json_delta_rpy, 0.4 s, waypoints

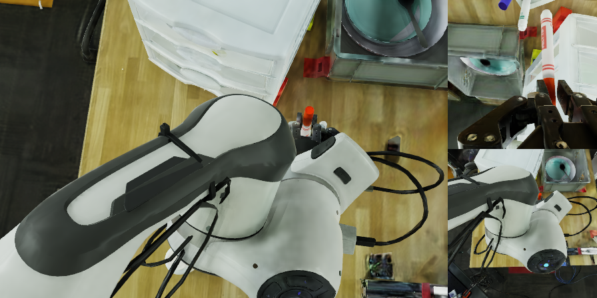R 747 -138 270, 60 35 -72, -60 79 -12, 14. Camera 513 -197 955, 17 17 -97, 71 -70 0

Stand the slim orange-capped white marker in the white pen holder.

{"arm": {"position": {"x": 12.9, "y": -3.9, "z": 3.6}, "rotation": {"roll": 2.0, "pitch": -3.5, "yaw": 0.5}, "grip": 0.00}}
